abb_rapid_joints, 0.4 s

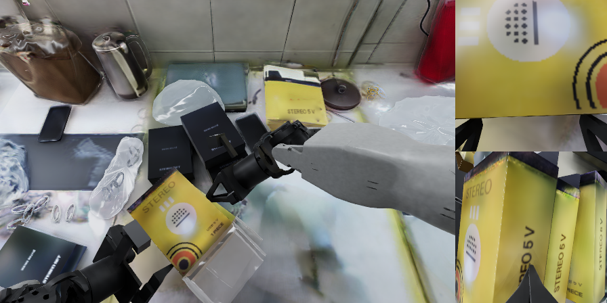R joints -55 -53 92 100 -82 -43 27, 416 -62 154, -25 73 -63, 61 -39 -69, 0. L joints -9 49 -47 -130 38 42 -19, 309 48 139, 47 -47 -74, -70 -71 0, 89. Camera 254 -105 639, 49 2 -87, 1 -100 -1
T_ROB_R: MoveAbsJ [-55.0,-52.6,91.6,99.7,-82.3,-42.5,27.5], vmax, fine, tool0;
T_ROB_R: g_MoveTo 0.0;
T_ROB_L: MoveAbsJ [-8.8,49.0,-46.6,-129.5,37.7,41.5,-19.1], vmax, fine, tool0;
T_ROB_L: g_MoveTo 89.4;

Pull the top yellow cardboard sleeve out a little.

T_ROB_R: MoveAbsJ [-56.1,-52.6,92.0,97.8,-80.8,-43.1,31.8], vmax, fine, tool0;
T_ROB_L: MoveAbsJ [-10.1,50.5,-46.1,-130.8,37.8,39.8,-19.1], vmax, fine, tool0;
